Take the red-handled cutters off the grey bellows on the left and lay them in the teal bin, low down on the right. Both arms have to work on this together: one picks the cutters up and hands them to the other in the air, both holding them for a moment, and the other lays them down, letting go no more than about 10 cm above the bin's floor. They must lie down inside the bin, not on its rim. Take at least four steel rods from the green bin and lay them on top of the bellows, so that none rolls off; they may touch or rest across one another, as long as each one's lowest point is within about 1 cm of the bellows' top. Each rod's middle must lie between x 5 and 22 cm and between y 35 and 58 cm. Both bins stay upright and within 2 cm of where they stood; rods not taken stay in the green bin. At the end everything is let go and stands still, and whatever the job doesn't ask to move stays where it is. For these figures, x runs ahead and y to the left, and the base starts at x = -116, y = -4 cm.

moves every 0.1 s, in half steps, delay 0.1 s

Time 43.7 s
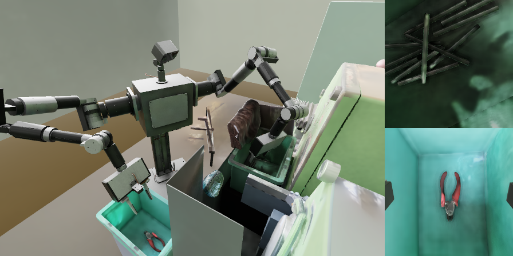C535 R450665354538588471440500420069e335579374 L578662416488597522588500547081e574552479 E524539

L487530493496500498460
L480546491495500497463
L476556489495500497474
L477556490495502497491
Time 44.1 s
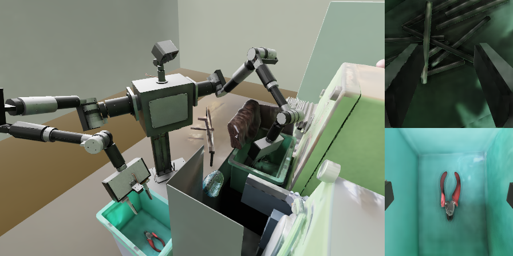C535 R450665354538588471440500420069e335579374 L576669414490598519588500548025e573553478 E524539

L481552492495502497500
L486542496
L492534499
L496530498
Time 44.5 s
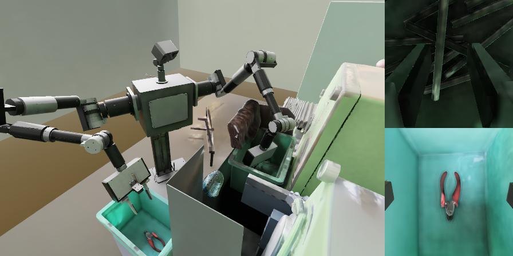C535 R450665354538588471440500420069e335579374 L573679412492598516588500548020e571556475 E524539

L497528500
L500516500
hold
hold
